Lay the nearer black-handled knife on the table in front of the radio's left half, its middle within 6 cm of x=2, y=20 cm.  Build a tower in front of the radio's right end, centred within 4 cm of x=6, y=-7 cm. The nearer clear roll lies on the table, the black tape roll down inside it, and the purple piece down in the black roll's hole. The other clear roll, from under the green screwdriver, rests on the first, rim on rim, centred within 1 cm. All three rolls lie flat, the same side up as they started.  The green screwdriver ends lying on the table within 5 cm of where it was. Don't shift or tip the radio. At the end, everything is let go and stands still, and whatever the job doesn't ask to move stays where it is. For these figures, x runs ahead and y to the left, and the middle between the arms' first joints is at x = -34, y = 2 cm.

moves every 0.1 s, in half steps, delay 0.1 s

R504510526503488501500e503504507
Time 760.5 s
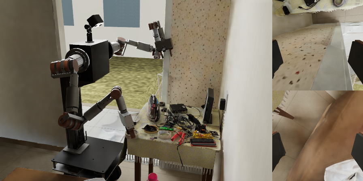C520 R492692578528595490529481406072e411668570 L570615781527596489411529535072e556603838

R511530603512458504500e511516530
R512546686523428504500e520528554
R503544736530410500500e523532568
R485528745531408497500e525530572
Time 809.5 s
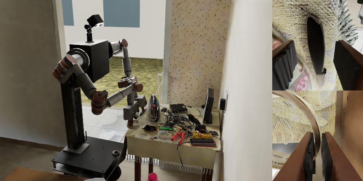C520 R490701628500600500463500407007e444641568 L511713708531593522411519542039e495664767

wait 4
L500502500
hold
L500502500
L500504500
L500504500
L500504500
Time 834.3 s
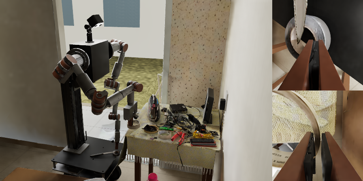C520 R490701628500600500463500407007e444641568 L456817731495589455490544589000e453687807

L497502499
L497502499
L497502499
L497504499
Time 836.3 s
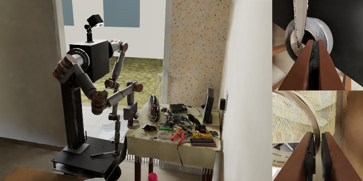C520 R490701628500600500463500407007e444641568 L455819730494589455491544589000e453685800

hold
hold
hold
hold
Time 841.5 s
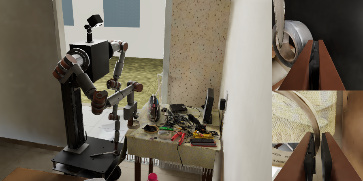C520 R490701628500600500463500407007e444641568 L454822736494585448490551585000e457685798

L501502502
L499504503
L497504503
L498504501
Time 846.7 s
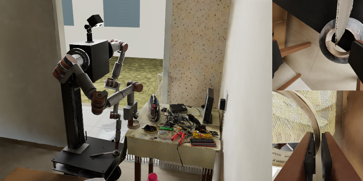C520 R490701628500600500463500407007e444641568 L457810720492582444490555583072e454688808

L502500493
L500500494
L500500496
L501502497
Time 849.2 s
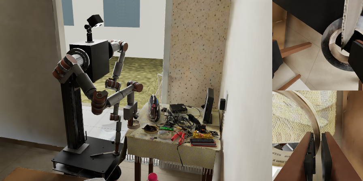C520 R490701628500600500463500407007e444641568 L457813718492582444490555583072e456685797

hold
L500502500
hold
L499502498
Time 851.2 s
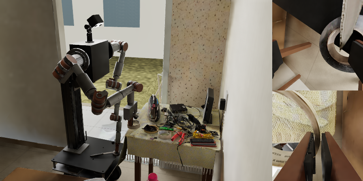C520 R490701628500600500463500407007e444641568 L457814718492582444490555583072e459685795

hold
L497500497
L497500497
hold
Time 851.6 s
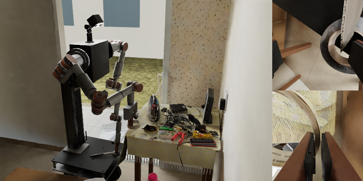C520 R490701628500600500463500407007e444641568 L456814718492582444490556583072e459685795

L497502499
hold
hold
L500502500
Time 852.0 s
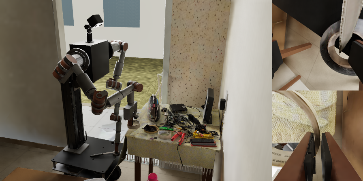C520 R490701628500600500463500407007e444641568 L456814718491582444491556583072e459684794

hold
L500504500
L498502501e508498493
L501500502
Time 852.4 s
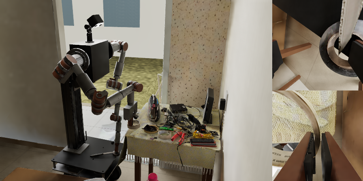C520 R490701628500600500463500407007e444641568 L456814717492582443491556582072e461684793

L500502504
L498502505
hold
L501500502
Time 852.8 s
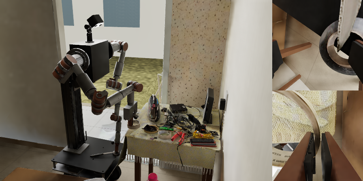C520 R490701628500600500463500407007e444641568 L456815718492582444490556582072e460684794

L500500504
L500500504
L500500504
L500500504
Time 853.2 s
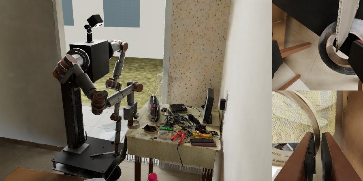C520 R490701628500600500463500407007e444641568 L456814718492582444490556582072e458685795

L500500504
L498500505
hold
L499500503
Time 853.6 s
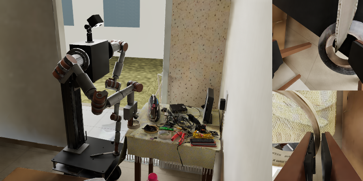C520 R490701628500600500463500407007e444641568 L456814719492582443490556582072e457685796

L500500504
L498500505
L498500505
L500500504
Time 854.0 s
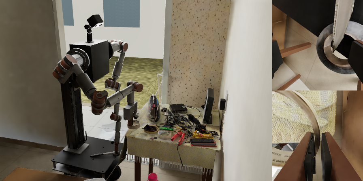C520 R490701628500600500463500407007e444641568 L455814719492582443490556582072e456685798

L500500504
L498500505
L498500505
L500500504
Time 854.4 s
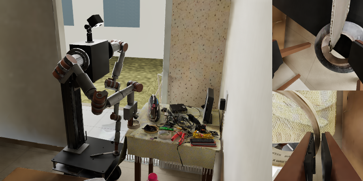C520 R490701628500600500463500407007e444641568 L455814720492582443490556582072e455686799

L500500504
L498500505
L498500505
hold
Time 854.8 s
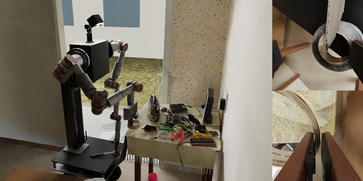C520 R490701628500600500463500407007e444641568 L455814722492582444490556582072e454686801

L499500503
L500500504
L498500505
L498498505
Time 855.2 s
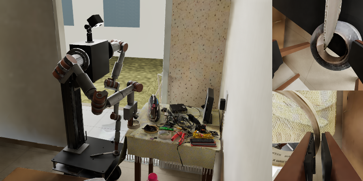C520 R490701628500600500463500407007e444641568 L455814722492582444490556582072e453686802

L498500505
L500500504e506504511
L499498503
L496500506
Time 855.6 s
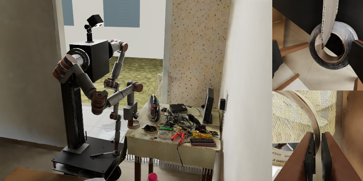C520 R490701628500600500463500407007e444641568 L455814723492582444490555583072e453687804

hold
hold
hold
hold
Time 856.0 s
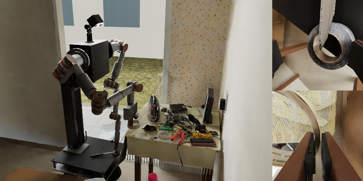C520 R490701628500600500463500407007e444641568 L455814724492582444490556582072e452687804

hold
hold
L502494495500496504500
L504490492500492506500
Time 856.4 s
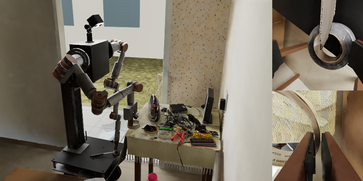C520 R490701628500600500463500407007e444641568 L455814724492582443490556582072e452687804

L505494492500490506500
L503498490501488508500
L504498488501488508500
L504498492500492506500
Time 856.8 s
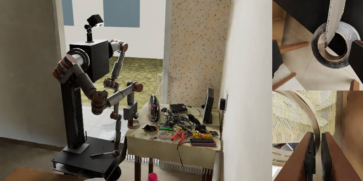C520 R490701628500600500463500407007e444641568 L456813723492582443482555582072e452687805

L504500494500492504500
L504500492500492504500
L502500493500492506500
L504498494500492504500
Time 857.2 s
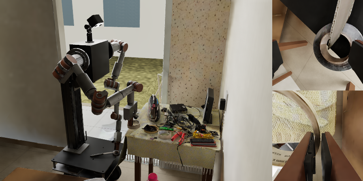C520 R490701628500600500463500407007e444641568 L456813721492582443473553580072e453686803

L504498494500494504500
hold
L501500497501496502500
L500500496501494504500
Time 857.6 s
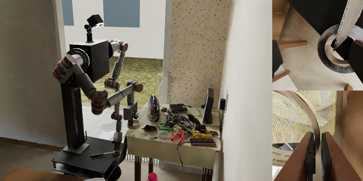C520 R490701628500600500463500407007e444641568 L457813720492582443469552579072e454686802

L502500495500494504500
L502500495e513502500
L502500495501496502500
L502500495501496504500
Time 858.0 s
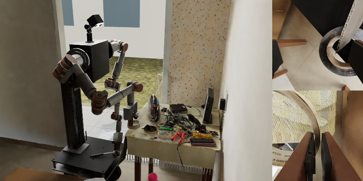C520 R490701628500600500463500407007e444641568 L457813719492581442464551578072e455686800

L503500497500494504500
hold
L497502499
L500504500
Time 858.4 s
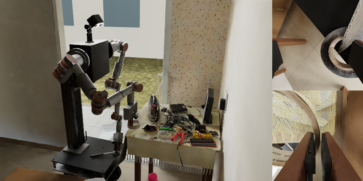C520 R490701628500600500463500407007e444641568 L457812718492581442461551577072e456686800

L500504500
L499504498
hold
hold
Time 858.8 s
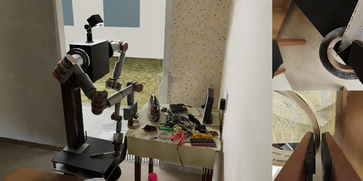C520 R490701628500600500463500407007e444641568 L457813718492581442461551577072e458686798

hold
hold
L501502502
hold
L500502500
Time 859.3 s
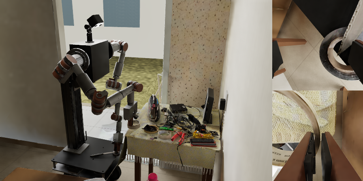C520 R490701628500600500463500407007e444641568 L457813718492581442461551577072e459686798

hold
L502502499
L500504500
hold
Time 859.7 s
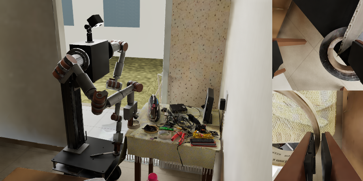C520 R490701628500600500463500407007e444641568 L457814718492581442461551577072e460685797

L503504501
L503504501
hold
L503504501
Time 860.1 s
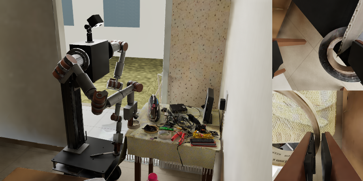C520 R490701628500600500463500407007e444641568 L457814718492581442461551577072e462685795

L503504501
L500502500
L503504501
L503504503
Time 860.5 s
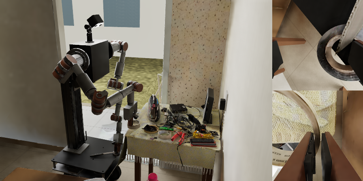C520 R490701628500600500463500407007e444641568 L457815718492581442460551577072e464684793

L503504503
L503504503
L503502503
L503504503
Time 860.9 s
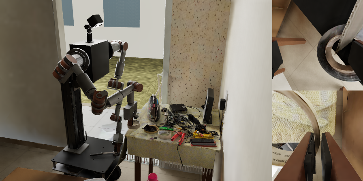C520 R490701628500600500463500407007e444641568 L457815718492581442460551576072e465684791

L504504505
L503502503
hold
hold
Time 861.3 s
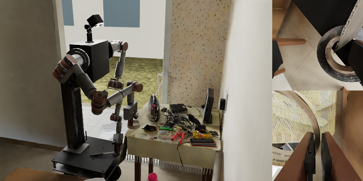C520 R490701628500600500463500407007e444641568 L457815718492581442461551577072e465683790

hold
hold
L499502503
hold
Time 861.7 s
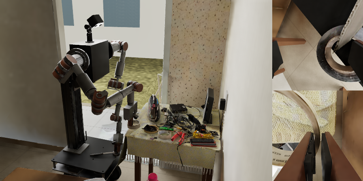C520 R490701628500600500463500407007e444641568 L457815718492581442460551576072e466683790

L499500503
L501500504
L500500504
L500500504
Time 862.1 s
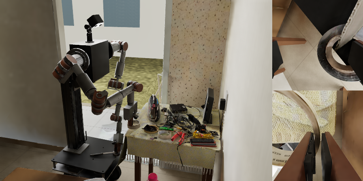C520 R490701628500600500463500407007e444641568 L458815718492581441460551576072e465684791

L500500504
L500500504
L500500504
L498500505
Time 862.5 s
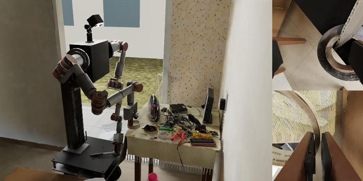C520 R490701628500600500463500407007e444641568 L458815719492581441460551576072e464685795

L498500505
L498500505
L498502505
L498502505
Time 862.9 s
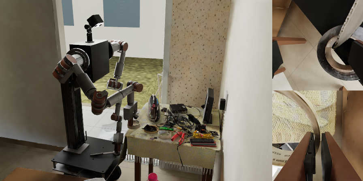C520 R490701628500600500463500407007e444641568 L458815719493581441461552576072e462686798

L498500505
L498500507
L498500507
L498500505
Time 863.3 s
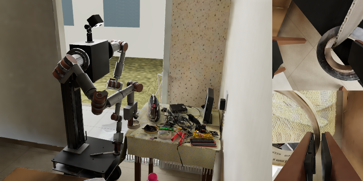C520 R490701628500600500463500407007e444641568 L458814720493581441460552576072e461686799

L498502505
L498502505
L498500505
L498500507
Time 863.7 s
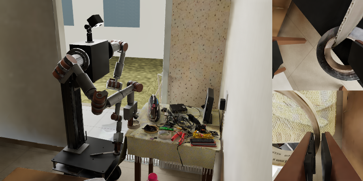C520 R490701628500600500463500407007e444641568 L458814721493580441460552576072e460687800

L496502508
L496502506
L498500505
L496502508
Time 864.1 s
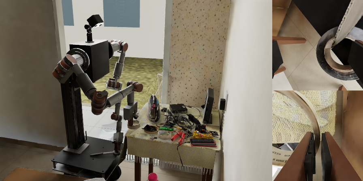C520 R490701628500600500463500407007e444641568 L458814721493580441460552576072e459687802

L496502508
L496500508
L498500507
L498502505
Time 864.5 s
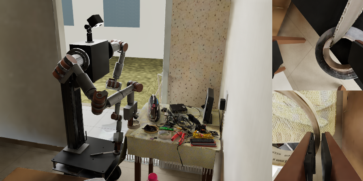C520 R490701628500600500463500407007e444641568 L457814722493580441460552576072e458687804

L496502506
L496502508
L496502508
L498500505
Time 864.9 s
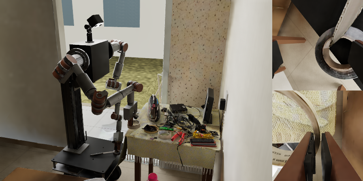C520 R490701628500600500463500407007e444641568 L457814723493580441460552575072e458687805

L497502503
L497502503
L500500500
L500500500500500500500
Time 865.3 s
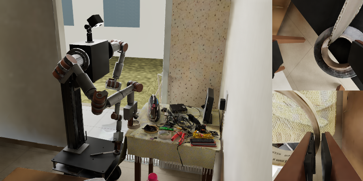C520 R490701628500600500463500407007e444641568 L457814723493580441459552575072e457688805

L503492486
L499498496
hold
hold
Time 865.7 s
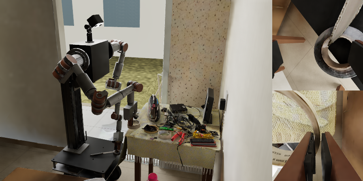C520 R490701628500600500463500407007e444641568 L457814723493580441459552575072e457688805

L499500496
L498500494
L500500500
L500500500500500500500
L498498501
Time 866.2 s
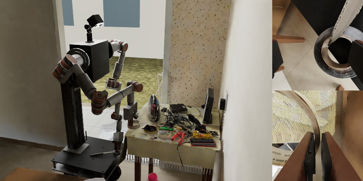C520 R490701628500600500463500407007e444641568 L458814723493580441459551575072e458688805

hold
hold
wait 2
L501494502
L501490502
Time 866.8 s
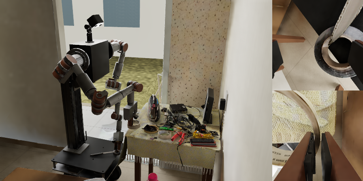C520 R490701628500600500463500407007e444641568 L458814723493580441458551575072e457688805

L500494500
L499498496
L499498496
L500500496502502499500
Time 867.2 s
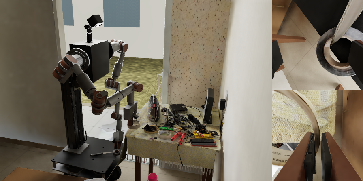C520 R490701628500600500463500407007e444641568 L458813723493580441458551575072e454688807

L500500496
L500498494
L500500496
L500500496
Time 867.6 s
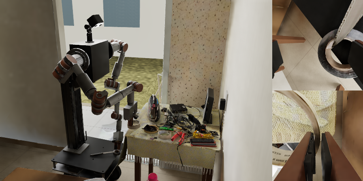C520 R490701628500600500463500407007e444641568 L457813722493581442459551576072e454687805

L500500496
L499500496502502499500
L499500496
L500500494
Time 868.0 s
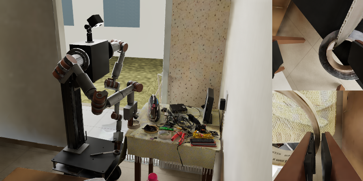C520 R490701628500600500463500407007e444641568 L457813721492581442459550576072e454687804

L500500496
hold
hold
hold
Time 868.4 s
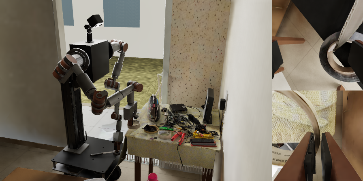C520 R490701628500600500463500407007e444641568 L457813721492581443459550577072e454687803

hold
L499502498
L500504500
L502504499
L500506500
L500504500
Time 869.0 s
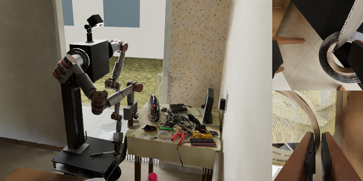C520 R490701628500600500463500407007e444641568 L457814721492582443460550577072e456686802

L500504500
hold
hold
L501502502
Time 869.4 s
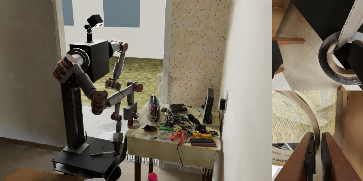C520 R490701628500600500463500407007e444641568 L457814721492581443460550577072e457686800

L501504502
L500504500
hold
L500502500
